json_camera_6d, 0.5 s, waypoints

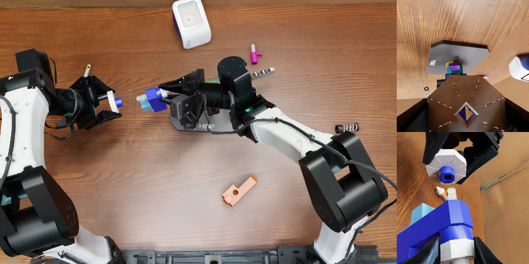R -79 -95 793, -95 -12 29, -7 -82 -56, 28. L -204 -68 802, 63 -3 78, -30 -93 20, 57. Camera 896, 0 -31 -95
{"right": {"position": [-0.079, -0.095, 0.793], "rotation": [-0.310, 0.555, -0.772, -0.071, -0.824, -0.563], "gripper": 0.028}, "left": {"position": [-0.204, -0.068, 0.802], "rotation": [-0.716, 0.363, 0.596, -0.302, -0.931, 0.204], "gripper": 0.057}}

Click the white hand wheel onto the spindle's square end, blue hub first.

{"right": {"position": [-0.086, -0.084, 0.788], "rotation": [-0.263, 0.556, -0.789, -0.095, -0.828, -0.552], "gripper": 0.000}, "left": {"position": [-0.177, -0.064, 0.787], "rotation": [-0.663, 0.377, 0.647, -0.305, -0.925, 0.225], "gripper": 0.016}}
